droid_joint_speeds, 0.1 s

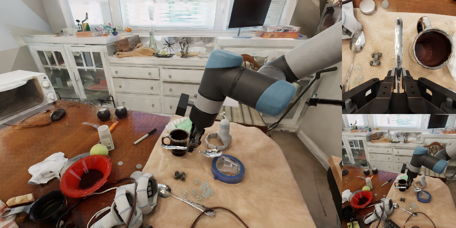R joints -187 -71 115 -145 -84 -28, 583 88 94, 20 9 -98, 36 -93 -1, 10. Camera 437 448 451, 45 -73 -52, -85 -52 -1

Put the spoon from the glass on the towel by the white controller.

[0.00, 0.00, 0.00, 0.00, 0.00, 0.00, 1.00]
